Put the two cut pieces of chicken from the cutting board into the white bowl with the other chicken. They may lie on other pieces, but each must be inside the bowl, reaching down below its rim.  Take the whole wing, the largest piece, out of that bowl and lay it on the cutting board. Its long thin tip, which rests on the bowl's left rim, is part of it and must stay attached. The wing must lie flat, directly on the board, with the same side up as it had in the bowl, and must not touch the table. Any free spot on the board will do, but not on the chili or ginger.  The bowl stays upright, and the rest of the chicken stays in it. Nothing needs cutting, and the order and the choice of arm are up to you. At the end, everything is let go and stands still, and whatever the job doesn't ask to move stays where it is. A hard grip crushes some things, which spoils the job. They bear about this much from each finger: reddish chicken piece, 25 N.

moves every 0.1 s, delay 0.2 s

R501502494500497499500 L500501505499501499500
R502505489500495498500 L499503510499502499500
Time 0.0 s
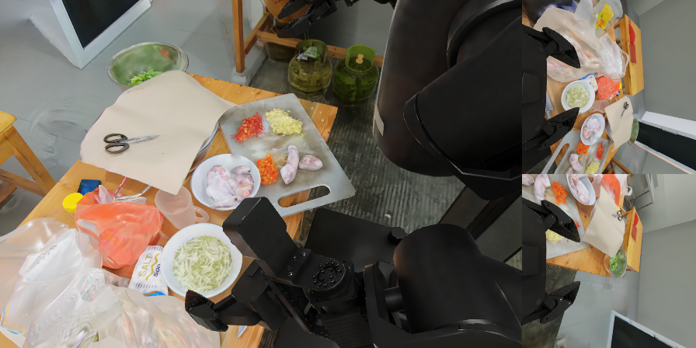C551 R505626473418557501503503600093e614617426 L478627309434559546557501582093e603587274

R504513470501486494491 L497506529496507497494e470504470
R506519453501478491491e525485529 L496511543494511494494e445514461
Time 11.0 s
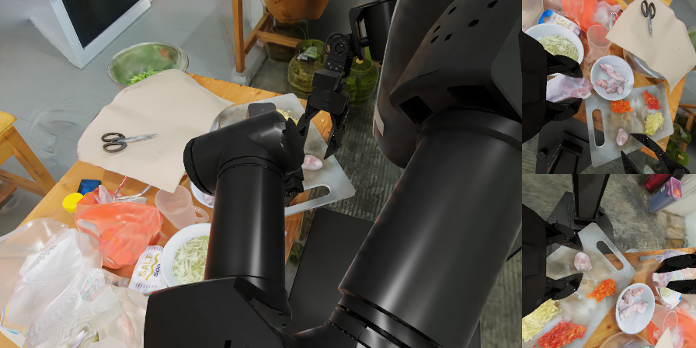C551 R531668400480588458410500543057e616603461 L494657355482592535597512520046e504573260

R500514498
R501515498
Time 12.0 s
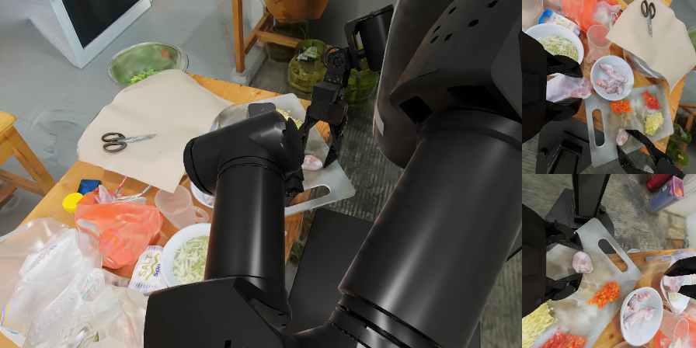C551 R531676399480588458410500543056e617604459 L494657355482592535597512520046e504573260

R499501501500501500486
R499501501500501500486
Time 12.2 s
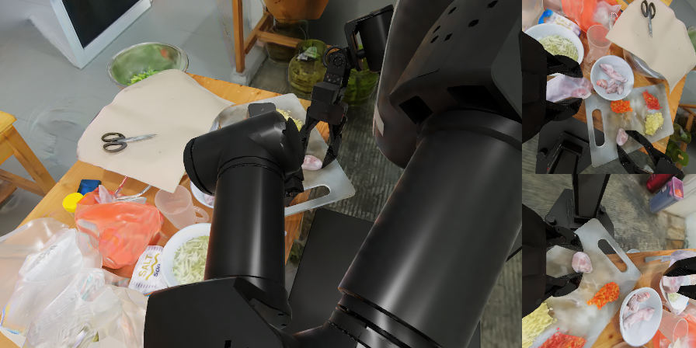C551 R531676399480588457409500542048e617604459 L494657355482592535597512520046e504573260

R500502502501501500486
R500502502501500500486
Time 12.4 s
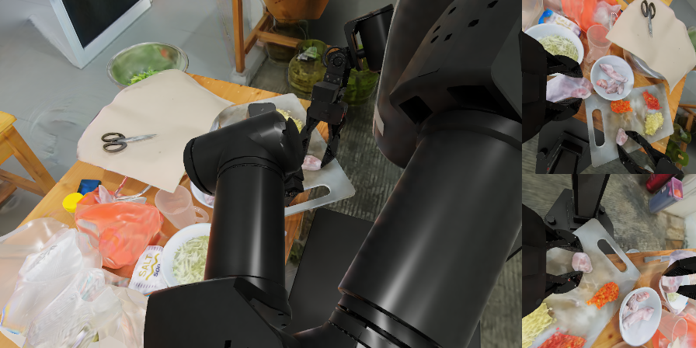C551 R531676399480588457409500542042e617604459 L494657355482592535597512520046e504573260

R500502502501500500493
R500502502500500499493
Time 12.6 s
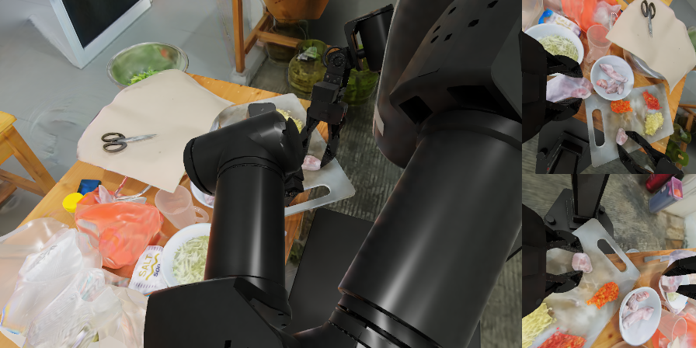C551 R531676399480588457409500543041e617604459 L494657355482592535597512520046e504573260

R500502502500501499493
R500502502
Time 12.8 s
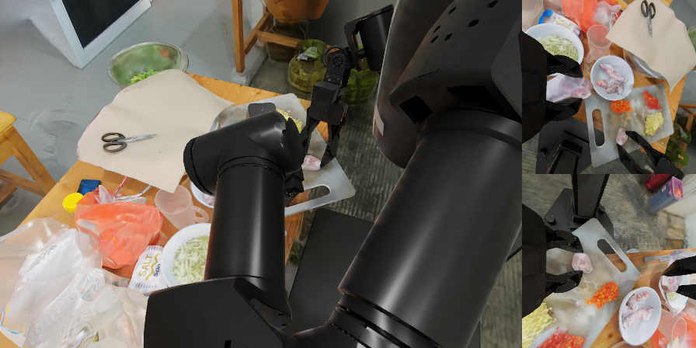C551 R531676399480588457409500542041e617604459 L494657355482592535597512520046e504573260

R501502502
R501502502
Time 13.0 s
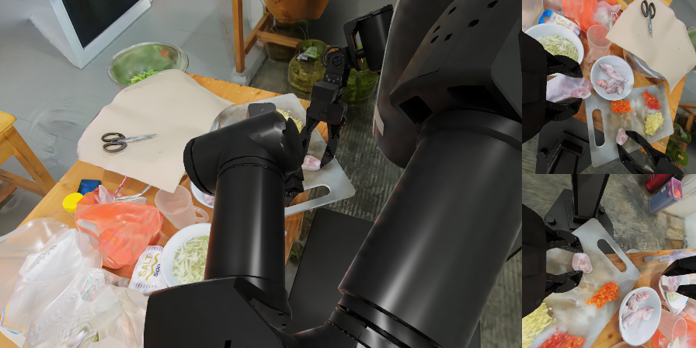C551 R531676399480588457410501543041e617604459 L494657355482592535597512520046e504573260

R501502502
R501499502
R501496502
R497486500
R493476496
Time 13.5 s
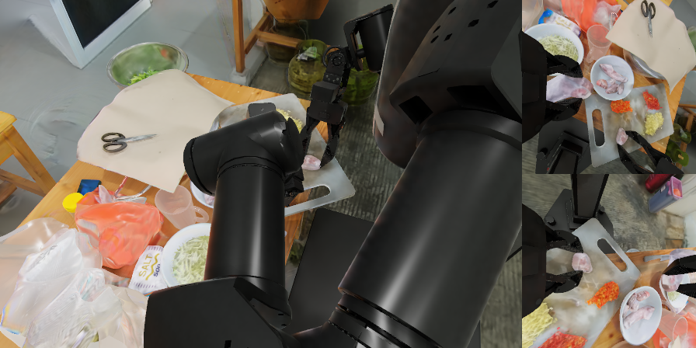C551 R531676399480588457410501543041e617604459 L494657355482592535597512520046e504573260

R477470488
R464468480
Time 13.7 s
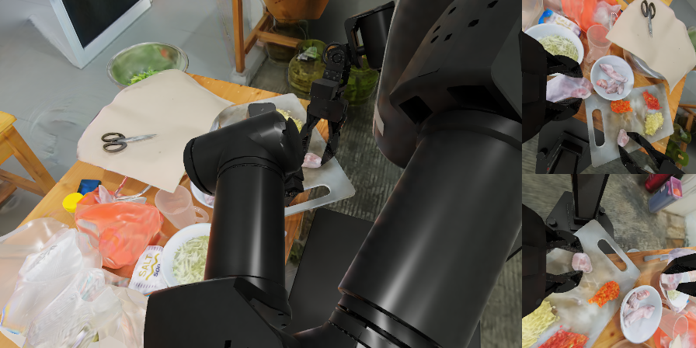C551 R531673399481589458410502544041e615604459 L494657355482592535597512520046e504573260

R449469473500498503490
R443472470500498503490
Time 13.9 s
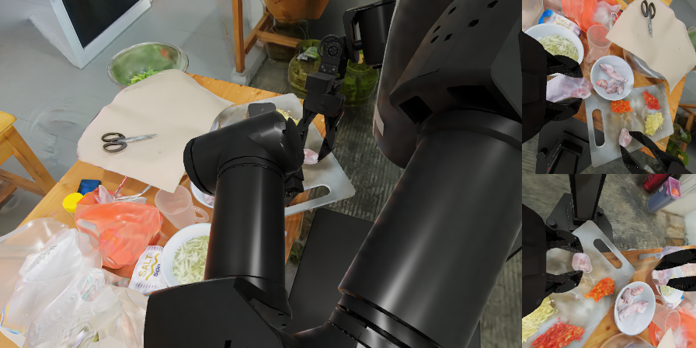C551 R526668397482589458410502544041e609607459 L494657355482592535597512520046e504573260

R440480469
R439487469
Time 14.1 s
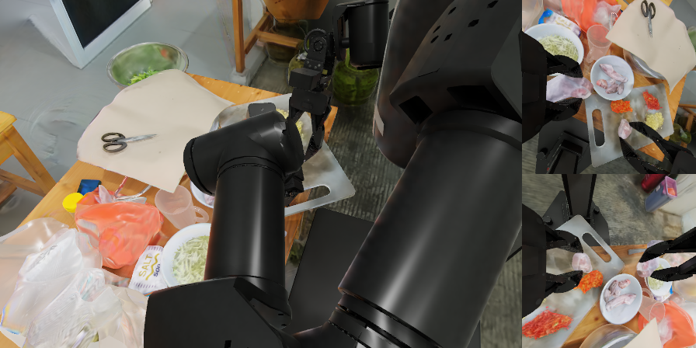C551 R517662392481589458410502544041e595611456 L494657355482592535597512520046e504573260

R439494470e442505463
R439497469e448502459
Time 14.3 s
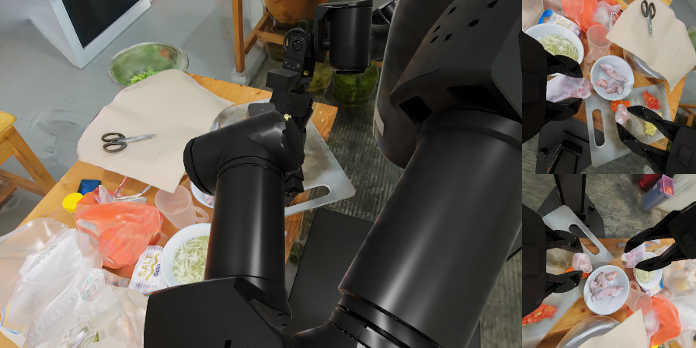C551 R505659385481588457410501543041e581613451 L494657355482592535597512520046e504573260

R446501472
R452501477
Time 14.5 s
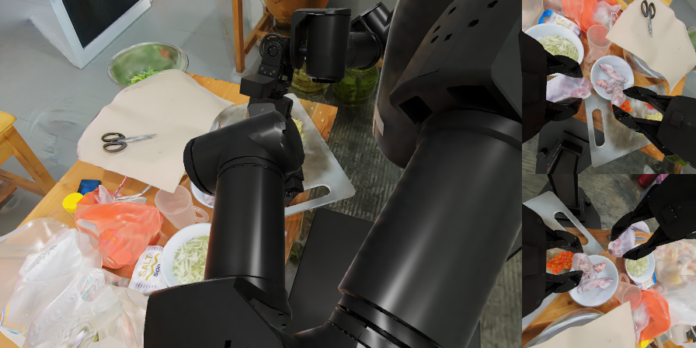C551 R493658379480588458410500543041e570614444 L494657355482592535597512520046e504573260

R470501486
R484500492
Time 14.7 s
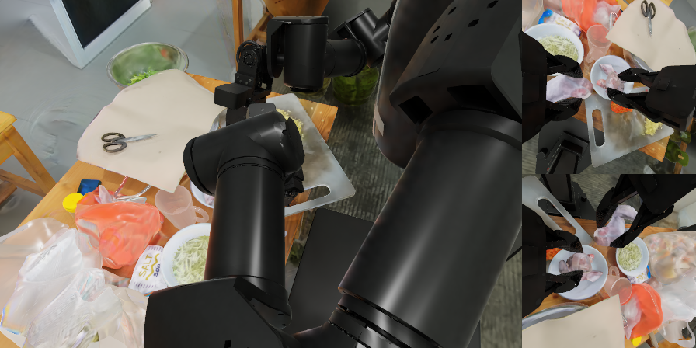C551 R483659374480588458410500543041e562614437 L494657355482592535597512520046e504573260

R494500497
R497498498
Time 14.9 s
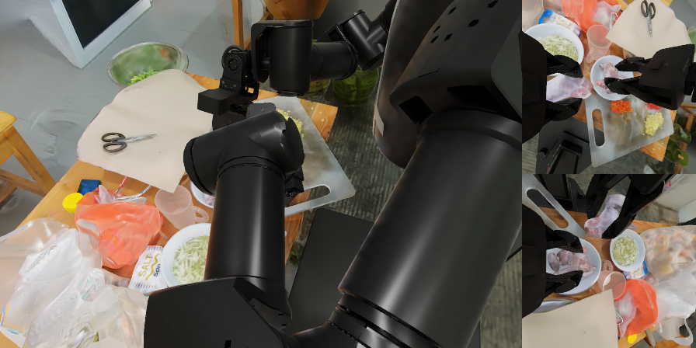C551 R478659371480588458410500543041e558613434 L494657355482592535597512520046e504573260

R499498499
R499498498
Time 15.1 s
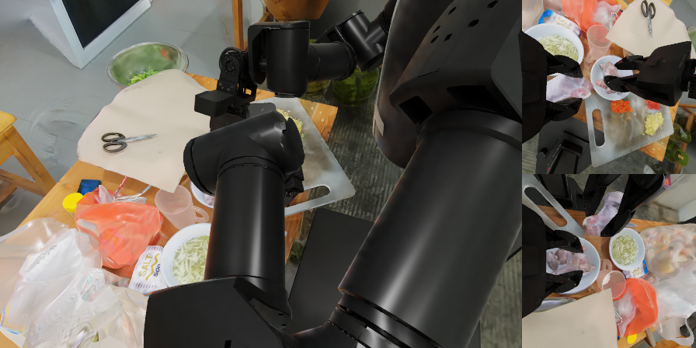C551 R477659371480588458410500543041e557612433 L494657355482592535597512520046e504573260

R500498498
R500498498
R500499499
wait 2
R500502499
R500504499
R500512500
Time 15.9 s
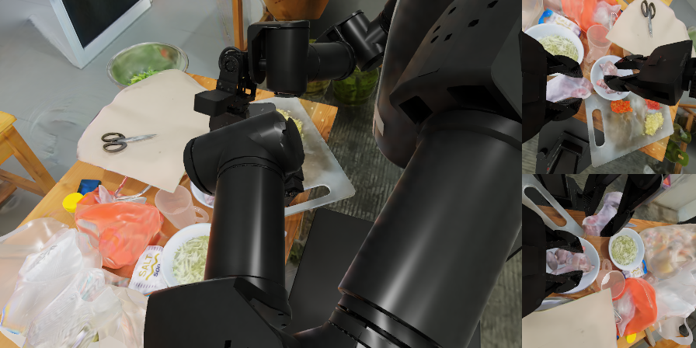C551 R477659371480588458410500543041e557612433 L494657355482592535597512520046e504573260

R501518501
R502519501
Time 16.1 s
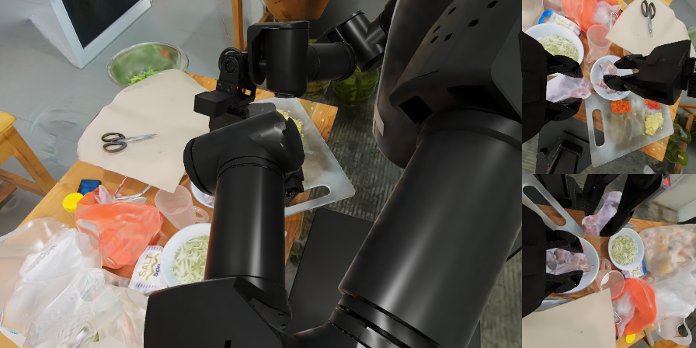C551 R476660370480588457409500542041e557613432 L494657355482592535597512520046e504573260

R502516500e502500503
R501510500e498498506
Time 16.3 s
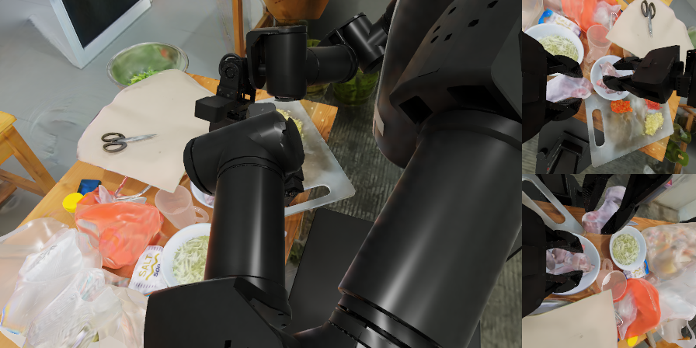C551 R476663370480588458409499542041e559613432 L494657355482592535597512520046e504573260

R501506503
R500503503501500500514
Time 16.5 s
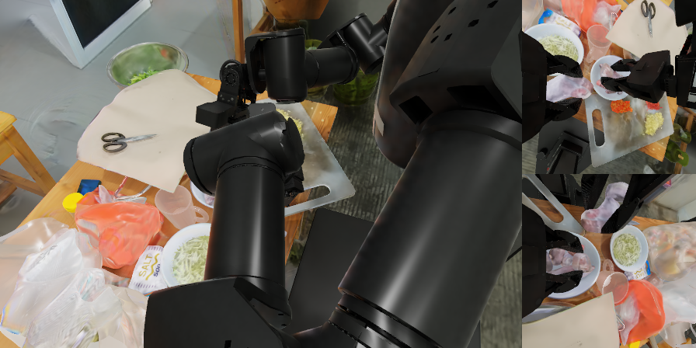C551 R476666370480588457410500543041e559614432 L494657355482592535597512520046e504573260

R501503502500500499514
R501502502500500499511
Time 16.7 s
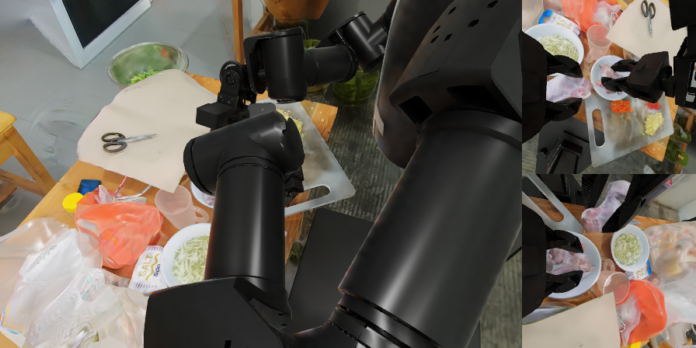C551 R476666370480588457410500543042e559613433 L494657355482592535597512520046e504573260

R500502502501501500505
R500502502
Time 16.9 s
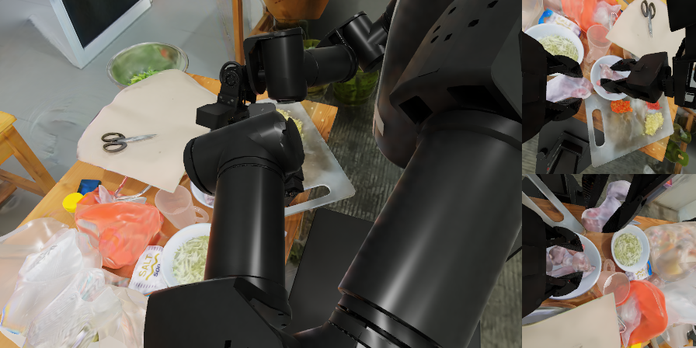C551 R476666370480588457409501542051e559613433 L494657355482592535597512520046e504573260

Re498498504
Re498498504
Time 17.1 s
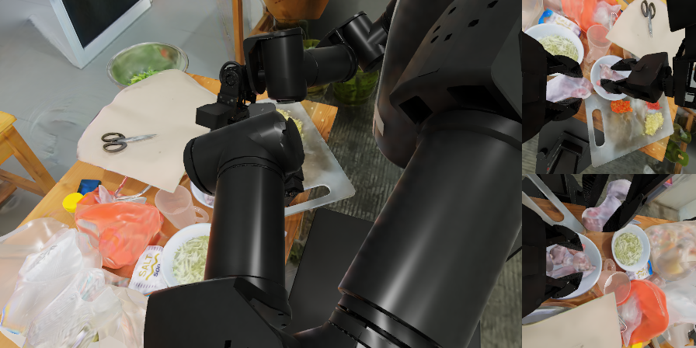C551 R476667370480588457410500543053e559613433 L494657355482592535597512520046e504573260

hold
hold
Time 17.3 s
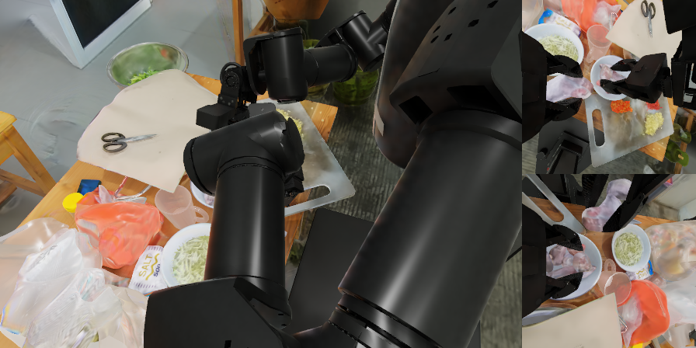C551 R477667370480588458410500543054e558613434 L494657355482592535597512520046e504573260

hold
hold
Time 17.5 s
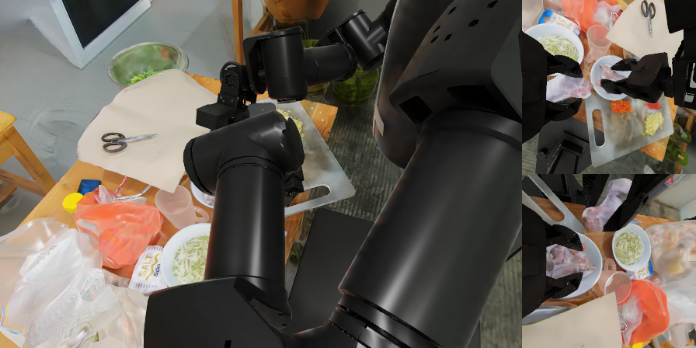C551 R476667371480588458410500543054e558613434 L494657355482592535597512520046e504573260

hold
hold
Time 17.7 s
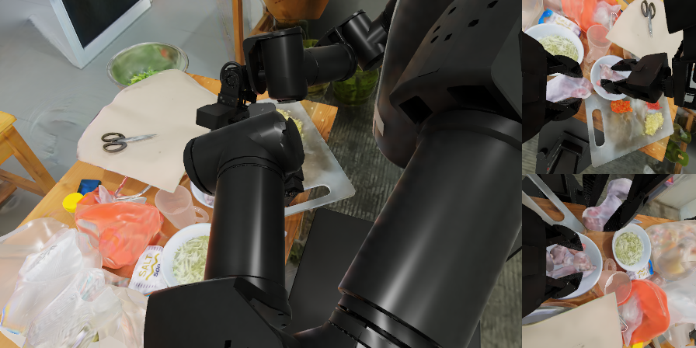C551 R476667370480588458410500543054e558613434 L494657355482592535597512520046e504573260

R500496500
R500493500
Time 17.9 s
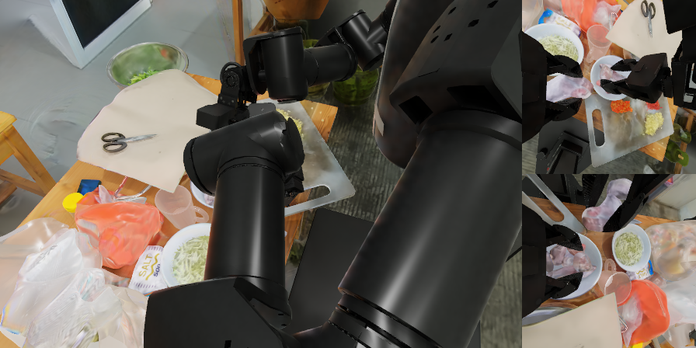C551 R477667370480588458410500543054e558613434 L494657355482592535597512520046e504573260

R501481504
R502472509
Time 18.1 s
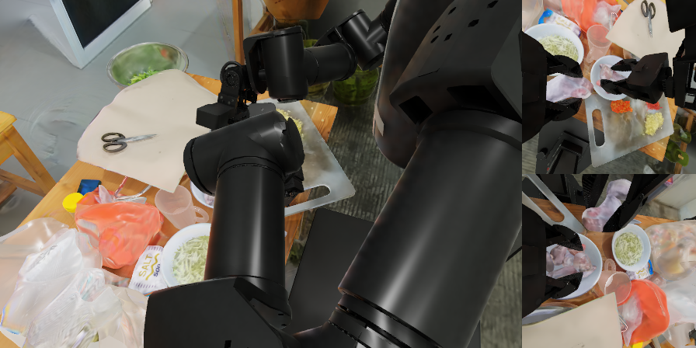C551 R477666370480588458410500543054e558613434 L494657355482592535597512520046e504573260

R507467525498502502500
R514467538497503502500
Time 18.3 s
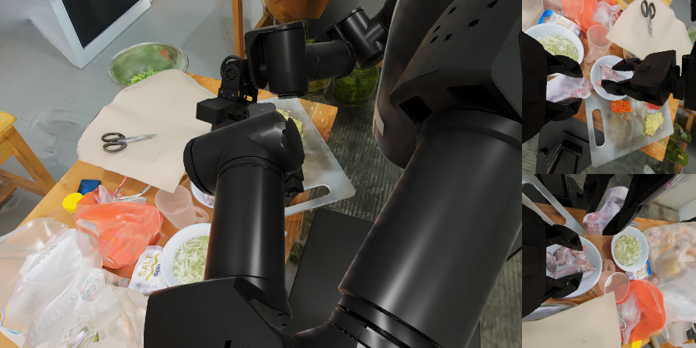C551 R478662371481589458410501543054e557612436 L494657355482592535597512520046e504573260

R520472554497505502500
R523473559497505503500
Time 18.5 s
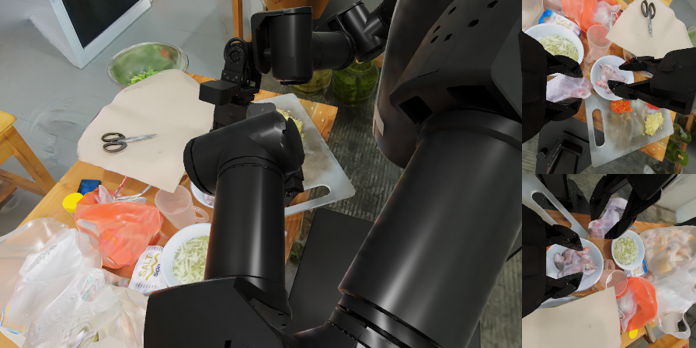C551 R480655377479588456410501544054e558611442 L494657355482592535597512520046e504573260

R527481563497506502500 L503500508
R527484564497506502500 L507501516499501499490
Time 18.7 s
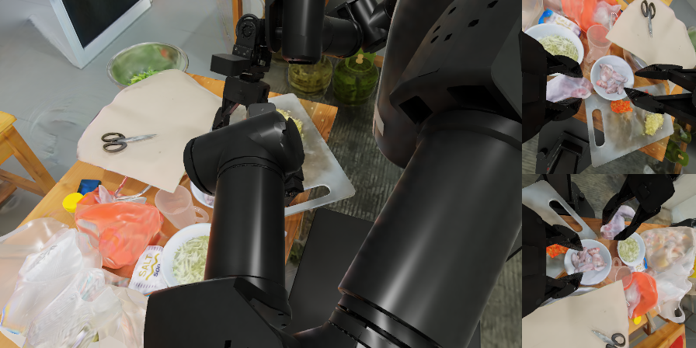C551 R484650388476586455412500547054e564610450 L494657355482592535597512520046e504574260

R529488565497506501500 L516503535499503497490
R528488567497507502500 L520504548499504497490
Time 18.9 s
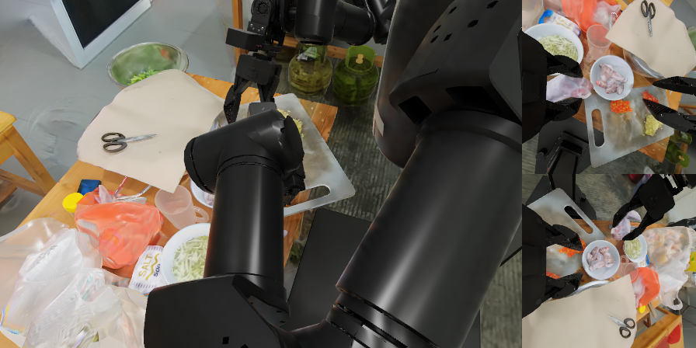C551 R489646400473585454414500550054e574609458 L494657356482592534597512520046e503575262

R529489567497507502500 L525506557499505496490
R529490568497507502500 L526508558498505496490
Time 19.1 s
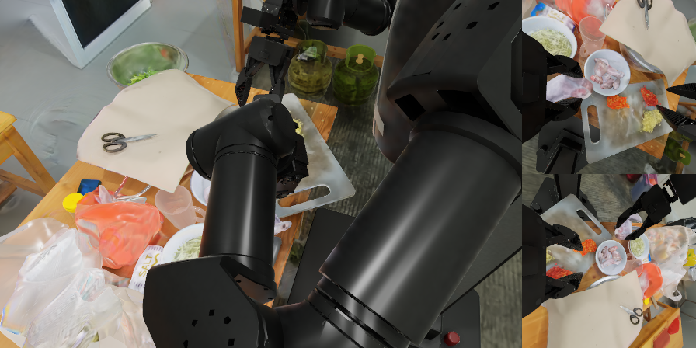C551 R494643413471583453415500553054e586607463 L497658363484593533598510518046e500581270

R529490568497507502500 L526511558498505496490
R528491568497507501500 L526513557498505496490
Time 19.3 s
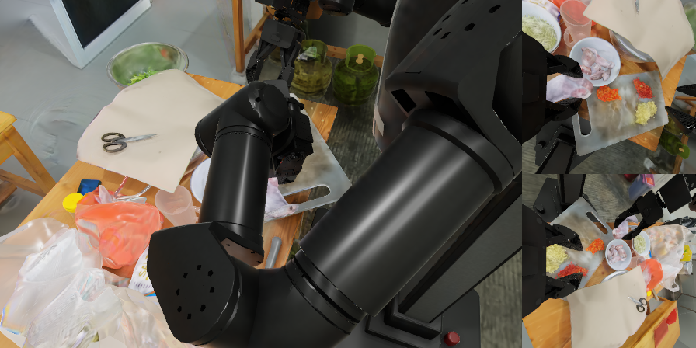C551 R500640426467582452417500556054e598605465 L502659374488594533599508515046e496587282

R523494555498506500500 L526513556497505496490
R517496541499505501500 L526513556497505496490
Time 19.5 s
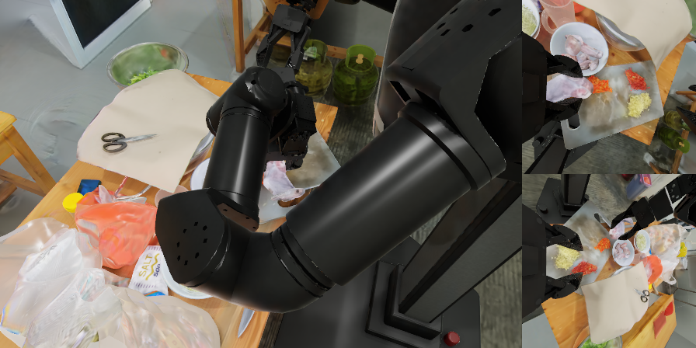C551 R505638439464580451419500559054e607603465 L507662386491594532599505512046e494592295

R509498520 L522514548498504497490
R504500509e507491507 L519516540499503498490
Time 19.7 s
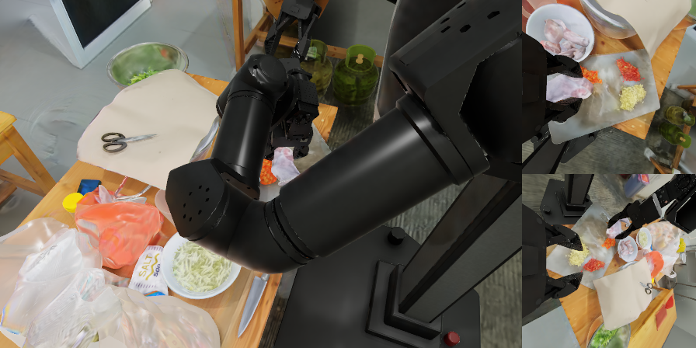C551 R509636449462579452421500562054e613602464 L512664397495595530600502509046e494594308

Re504490509 L513517525e503498528
R502501503 L509517514e500497516
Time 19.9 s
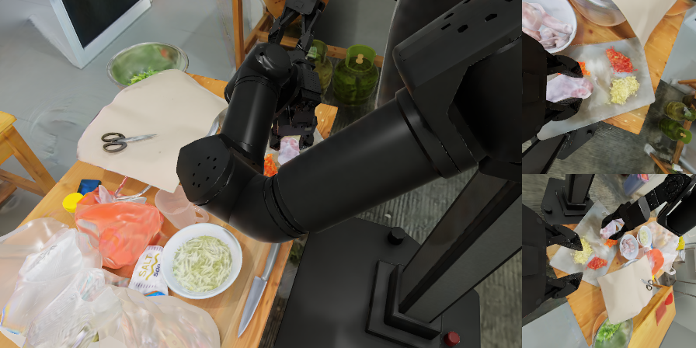C551 R510636452461578452422500563054e615601464 L516667406497596529600501507046e495595318

L501515504
L501512502
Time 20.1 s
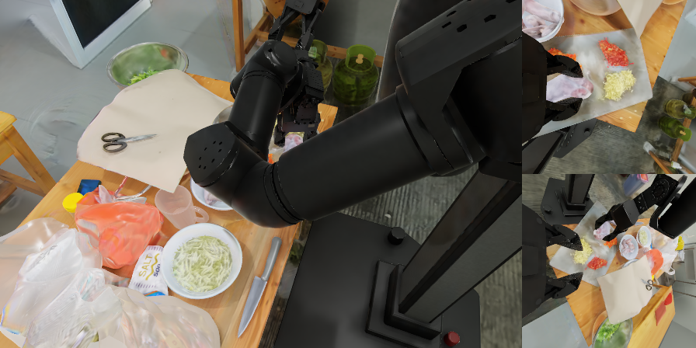C551 R510636452461578452422500563054e616599466 L519671411499596529600500506046e495595323

L501507501
L502504500
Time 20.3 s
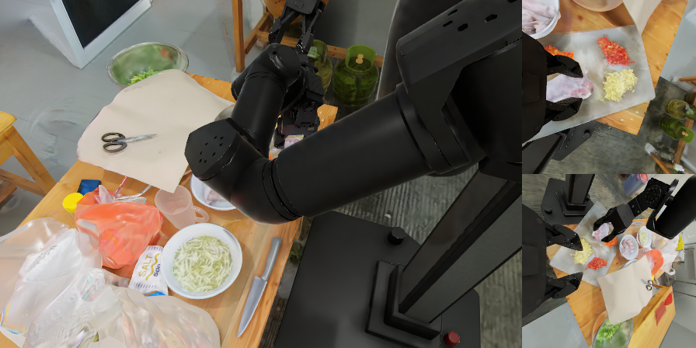C551 R510636452461579452422500563054e616599466 L518673411498596529600500506046e495595324

L501501501500501499515
Re502495505 L501500501500500499515
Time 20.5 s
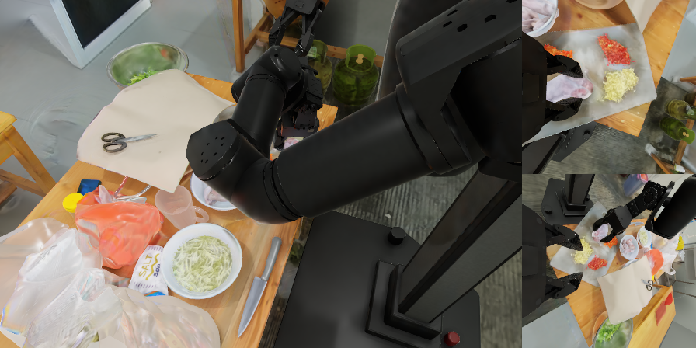C551 R510636452461579452422500563054e616599466 L519675411498596529600500506046e496596324

Re502495505 L500499501500500500512
L500499501500500500505e497496502
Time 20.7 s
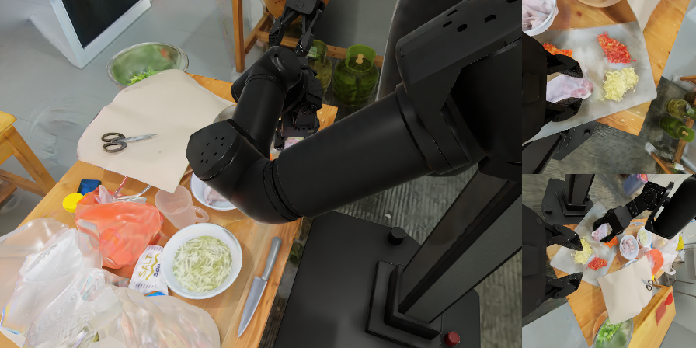C551 R510636452461578452423500563054e616599466 L519675411499596529600499505051e496596324

Le497496502
hold
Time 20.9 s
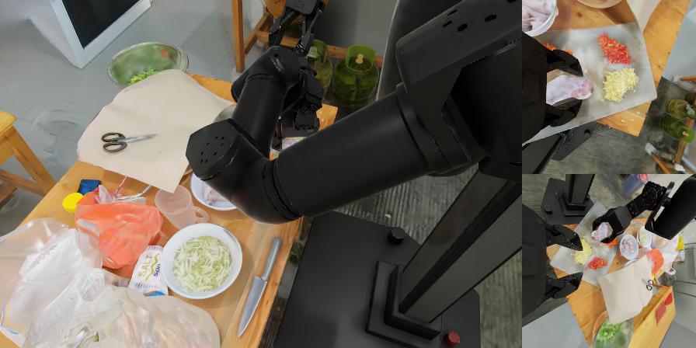C551 R510636453461579452422500563054e616598467 L519675412499596529600500506059e495595324

hold
hold
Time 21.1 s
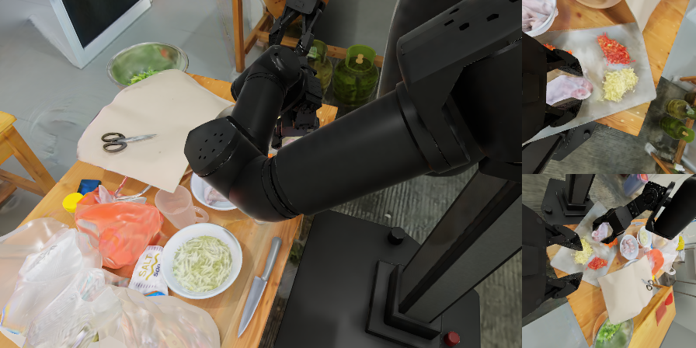C551 R511636453461579452422500563054e616598467 L519675412499596529600500505059e495595325

hold
hold
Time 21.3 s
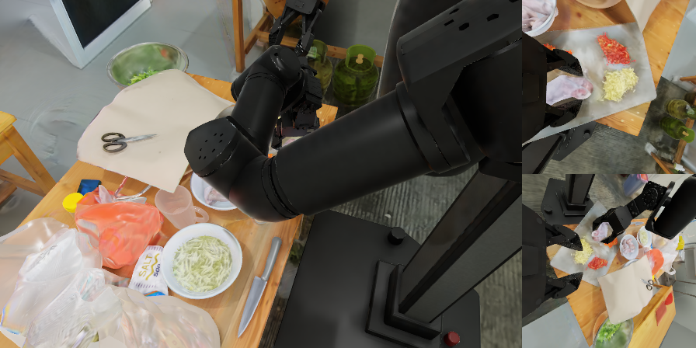C551 R510636453461579452423500563054e616598467 L519675412499596529600500505059e495595325

hold
hold
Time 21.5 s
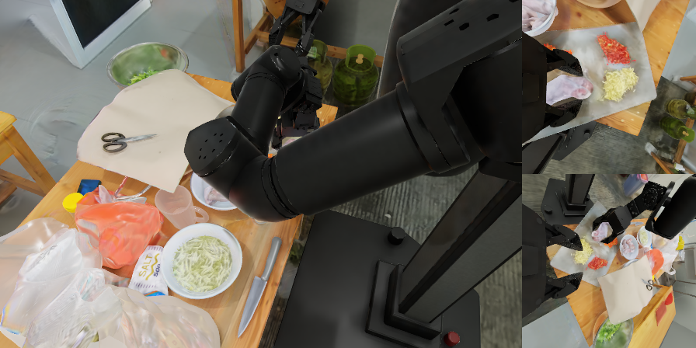C551 R510636453461579452423500563054e616598467 L519675412499596529600500505059e495595325

L500498500
L500496500
L499487499
L499479498
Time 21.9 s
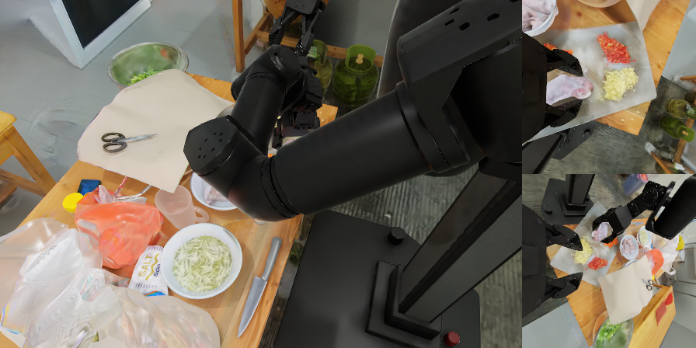C551 R510636453461579452423500563054e616598467 L519674412499596529600499505059e495594325

L498469494
L498463489
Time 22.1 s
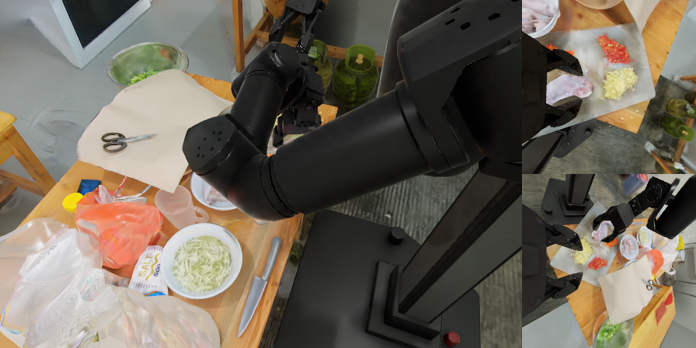C551 R510636453461579452423500563054e616598467 L520671411500596528600499505059e494594325

L497462486
L497465485
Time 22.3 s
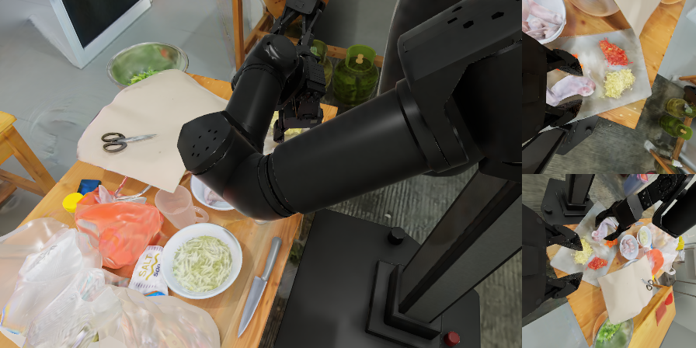C551 R510636453461579452423500563054e616598467 L520665409500596528600499505059e492592324

L497476490
L497486495e490486496
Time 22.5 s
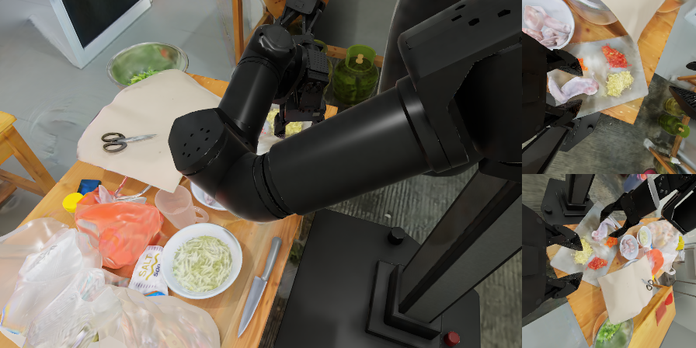C551 R510636453461579452423500563054e616598467 L520657406500596528600499505059e490589321

L497494497e493490498
L497499498
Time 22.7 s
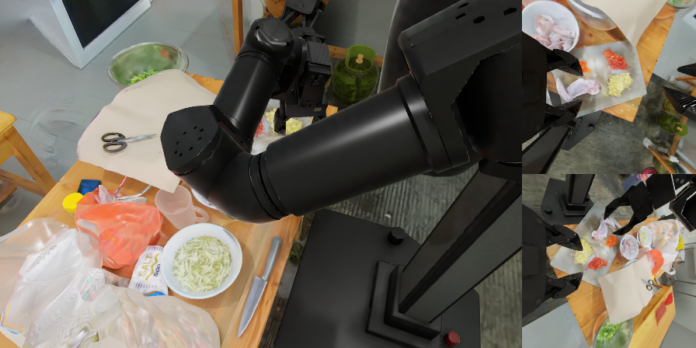C551 R510636453461579452423500563054e616598467 L520653405500596529600499505059e488587320

hold
hold
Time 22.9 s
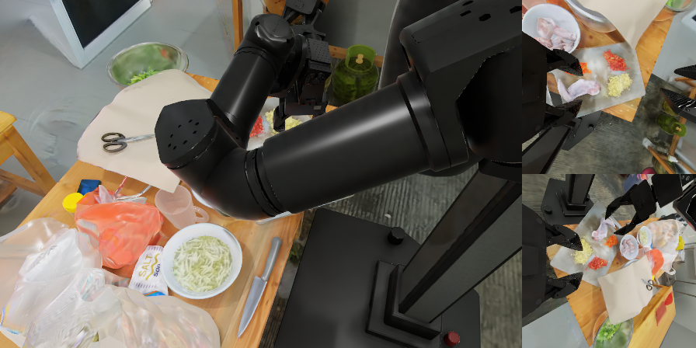C551 R510636453461579452423500563054e616598467 L519652404499596529600499505059e487585320

hold
hold
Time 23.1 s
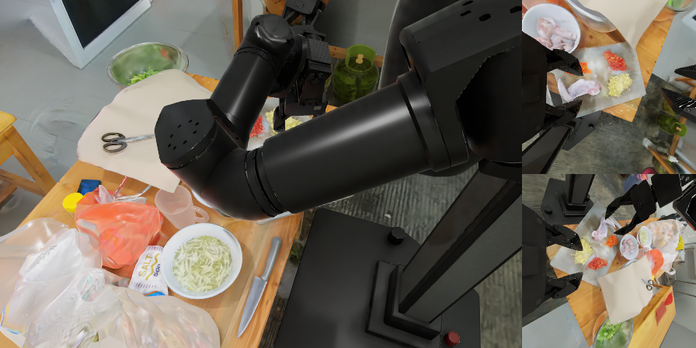C551 R510636453461579452423500563054e616598467 L519652404499596529600499505059e487585320

hold
hold
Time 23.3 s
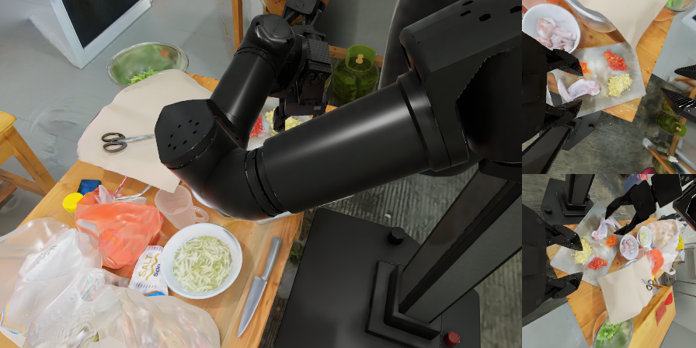C551 R510636453461579452423500563054e616598467 L519652404499596529600499505059e487585320

hold
hold
